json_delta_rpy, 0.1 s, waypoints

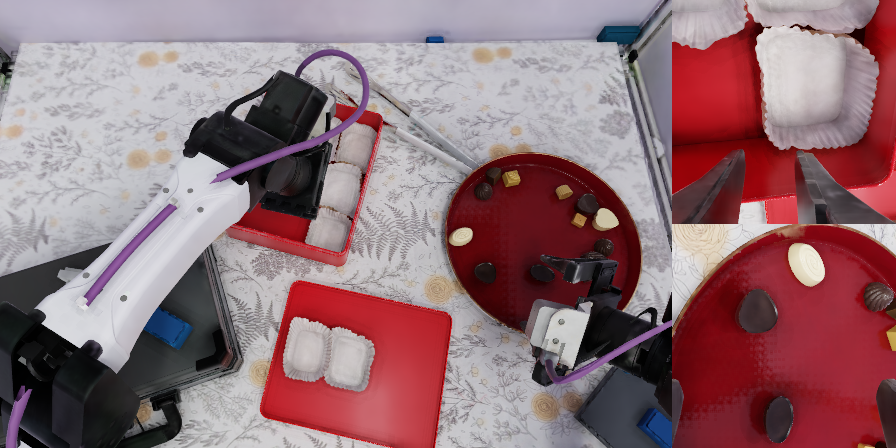R 270 -264 134, 54 62 -57, 82 -22 53, 88. L 414 30 98, 29 -25 -92, -31 -94 16, 21. Camera 146 -1 755, 34 -2 -94, -3 -100 1

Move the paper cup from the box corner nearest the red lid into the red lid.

{"right": {"position": {"x": 0.2, "y": -0.1, "z": 0.1}, "rotation": {"roll": 0.2, "pitch": -0.4, "yaw": 0.3}}, "left": {"position": {"x": 7.0, "y": -4.8, "z": -19.3}, "rotation": {"roll": -2.5, "pitch": 0.1, "yaw": -3.0}, "grip": 0.25}}
